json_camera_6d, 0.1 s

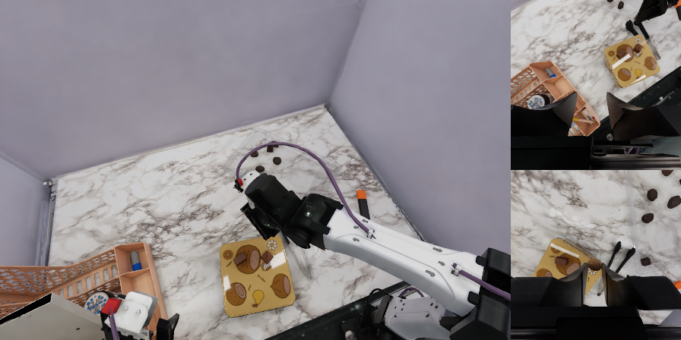R 18 137 634, -41 9 91, 71 -60 38, 28. L -191 285 470, 20 -38 90, 97 21 -13, 64. Camera 756, -1 -52 -85
{"right": {"position": [0.018, 0.137, 0.634], "rotation": [-0.577, -0.796, -0.183, 0.707, -0.599, 0.376], "gripper": 0.028}, "left": {"position": [-0.191, 0.285, 0.470], "rotation": [0.137, -0.902, -0.410, 0.970, 0.206, -0.128], "gripper": 0.064}}

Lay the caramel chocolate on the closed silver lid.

{"right": {"position": [0.016, 0.177, 0.623], "rotation": [-0.598, -0.784, -0.163, 0.702, -0.611, 0.366], "gripper": 0.000}, "left": {"position": [-0.191, 0.285, 0.470], "rotation": [0.137, -0.902, -0.410, 0.970, 0.206, -0.128], "gripper": 0.065}}
